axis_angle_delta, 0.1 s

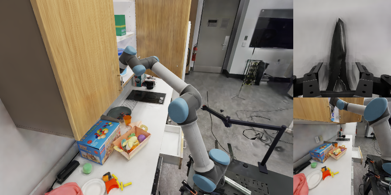R 787 -244 731, 61 -6 -79, -10 -99 -1, 46. Camera 282 697 1168, 21 -84 -49, -97 -24 0

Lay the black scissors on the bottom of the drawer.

position: 0.0 0.1 0.0; rotation: -0.38 0.13 0.92 0.1; gripper: 4.2
